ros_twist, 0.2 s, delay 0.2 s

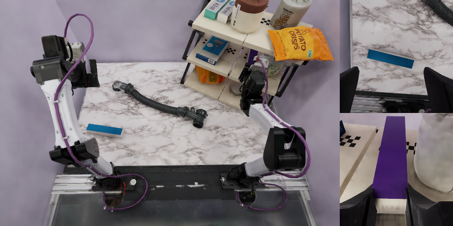R 470 -353 261, 95 -32 -2, -32 -95 0, 33. L 321 370 349, 61 4 -79, 8 -100 0, 85. Camera -156 39 940, 50 0 -87, -1 -100 0

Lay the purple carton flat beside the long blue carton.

right_twist: {linear: {x: -0.088, y: 0.080, z: 0.008}, angular: {x: -0.01, y: 0.01, z: 0.01}}
right_gripper: {position: 0.000}
left_twist: {linear: {x: 0.000, y: 0.000, z: 0.000}, angular: {x: 0.00, y: 0.00, z: 0.00}}
left_gripper: {position: 0.085}
